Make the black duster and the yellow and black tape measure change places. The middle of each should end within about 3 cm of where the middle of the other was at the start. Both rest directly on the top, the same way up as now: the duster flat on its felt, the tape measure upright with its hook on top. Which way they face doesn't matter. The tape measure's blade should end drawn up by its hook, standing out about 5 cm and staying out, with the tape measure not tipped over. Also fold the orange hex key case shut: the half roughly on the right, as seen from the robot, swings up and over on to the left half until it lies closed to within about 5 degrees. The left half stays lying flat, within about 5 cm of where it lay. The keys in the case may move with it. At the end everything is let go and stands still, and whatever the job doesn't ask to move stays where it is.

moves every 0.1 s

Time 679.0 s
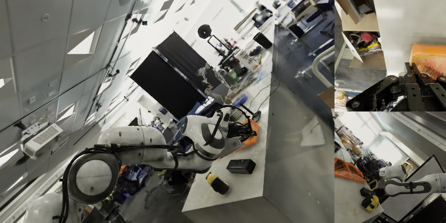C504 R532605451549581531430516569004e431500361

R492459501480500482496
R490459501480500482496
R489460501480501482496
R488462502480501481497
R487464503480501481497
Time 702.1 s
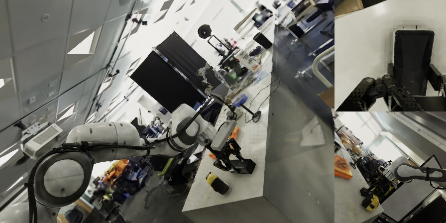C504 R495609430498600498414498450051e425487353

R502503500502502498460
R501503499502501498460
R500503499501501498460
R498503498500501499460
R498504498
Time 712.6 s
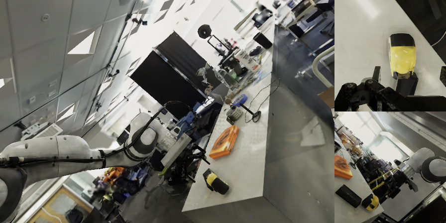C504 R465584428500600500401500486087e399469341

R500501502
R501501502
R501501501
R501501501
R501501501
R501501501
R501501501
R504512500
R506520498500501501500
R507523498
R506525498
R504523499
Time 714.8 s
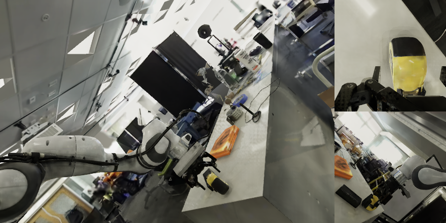C504 R466597428498600502401498487086e405472344

R504504497498500497460
R504503497498500498460
R504502497498500498460
R504502497498500498460
R503502498498501498460
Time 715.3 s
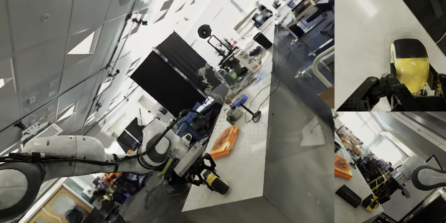C504 R466597428499600501401499486046e405472344

R501502498499501499460
R501502498499501499460
R501502499499500499460
R501502499
R501502499
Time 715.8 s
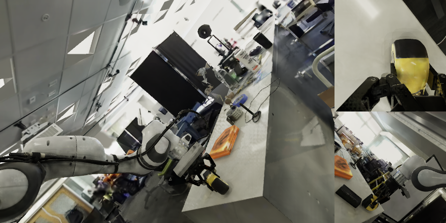C504 R467597427500600500401500487046e405472344

R501502499
R501502499
R500502499
R500502499
R500502499
R500502499
R500502499
R500502499
R500502499
R500502499
R500502499
R500502499
R500502499
R500502499
hold
R500485499
R501468499
R518457500
R534446502
R545450506
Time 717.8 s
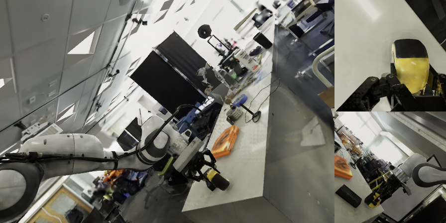C504 R472593426501600499401501488046e406472344

R550460508
R550472510
R536482512501498503490
R535492514501498503490
R534497514501497503490
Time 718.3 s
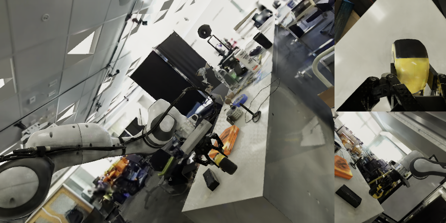C504 R488589426502600499401502489046e412476346

R534498514501497502490
R525493513501497502490
R516495512501498502490
R507495511
R503495510
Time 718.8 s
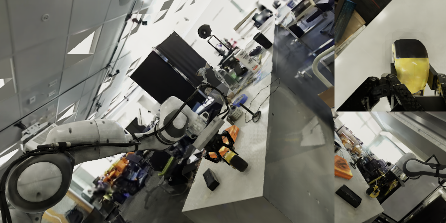C504 R496596427500600499401500489046e419481349

R502494510
R502491510
R502490511502498500490
R502493511502498500490
R502495511502498500490
R502497511
R502499511
R502500511
R502501511
R502501511502498500520
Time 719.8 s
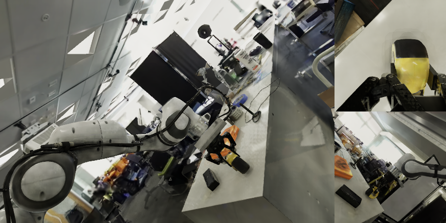C504 R495598427500600498401500489045e420482350

R502501511502498500520
R502501511502498500520
R502499511503499500514
R502493511
R501489510
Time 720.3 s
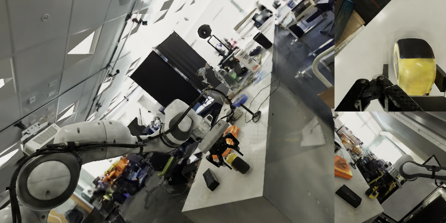C504 R496600428501600499401500488066e421483350

R500489508
R498492504
R497496500
R497499497
R497499496
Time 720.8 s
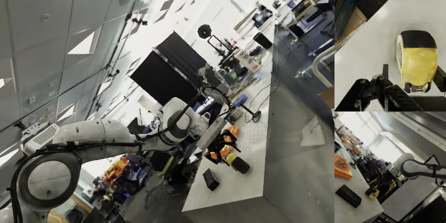C504 R497598430501600501401502488066e421483350

R496499497
R495500497
R495500498
R496499498
R497499498
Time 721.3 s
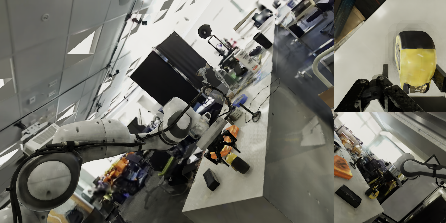C504 R496598430500600501401500487066e422483350

R498499498
R499499498
R499500498
hold
hold
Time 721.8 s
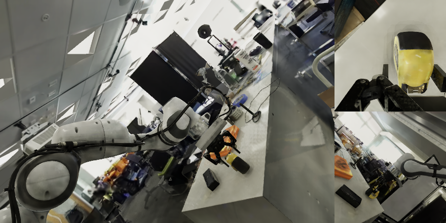C504 R496598430500600500401500487066e421483350

hold
hold
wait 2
R501487501504500500500
R501475501507501500500
R501465503514501499465
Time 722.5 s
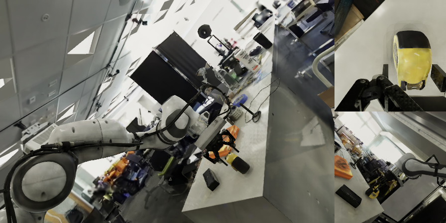C504 R496595430499600504401499488064e420482348

R499460505520502498465
R497472507519502497468
R495485507515502497478
R494496509511501497488
R494502512509501498500
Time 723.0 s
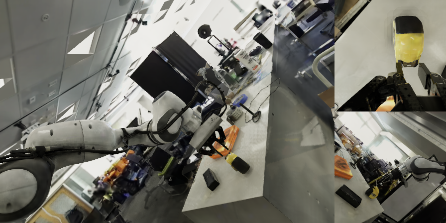C504 R495585432500597523400502491030e415476342

R496503513508501498500
R497502513508501498500
R499500510507500498500
R501499507505500498500
R502499504503500498500
